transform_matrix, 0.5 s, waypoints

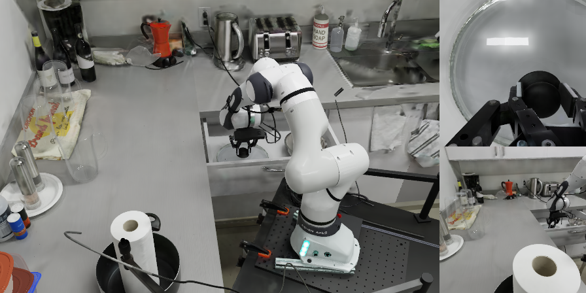R 426 -485 -130, -1 2 -100, 87 49 0, 46. Camera -77 952 1165, 31 -71 -64, -92 -40 0
matrix: -0.490 0.872 -0.008 0.426 0.872 0.490 0.016 -0.485 0.018 0.001 -1.000 -0.130; gripper: 0.046

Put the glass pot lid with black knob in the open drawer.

matrix: -0.494 0.870 0.000 0.428 0.870 0.494 0.002 -0.490 0.002 0.001 -1.000 -0.137; gripper: 0.006
